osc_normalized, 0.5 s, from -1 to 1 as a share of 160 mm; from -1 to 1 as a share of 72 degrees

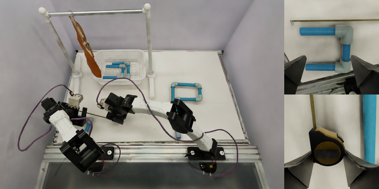R 196 182 50, 11 42 -90, 97 -26 0, 54. L 170 414 91, 47 -13 -87, -24 -97 1, 86. Camera -164 49 967, 49 0 -87, 0 -100 0

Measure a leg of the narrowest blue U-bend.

[-0.026, -0.019, -0.073, 0.000, 0.000, 0.000, 0.29, 0.001, 0.001, -0.002, 0.000, 0.000, 0.000, -0.99]
